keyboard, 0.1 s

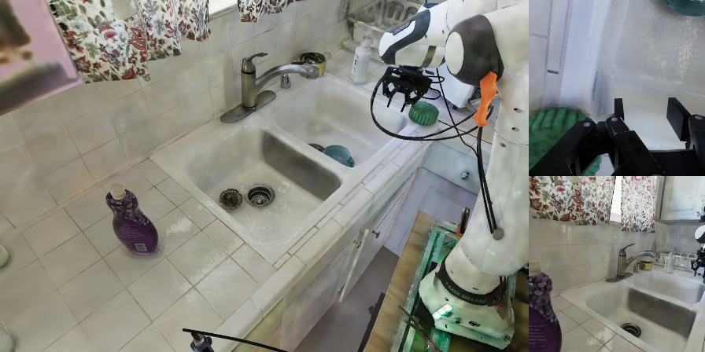R 458 697 988, 0 100 8, -86 -5 51, 45. Camera 761, 0 73 68, 100 0 0

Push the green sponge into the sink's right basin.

> d11 r3 w1 e4 x1
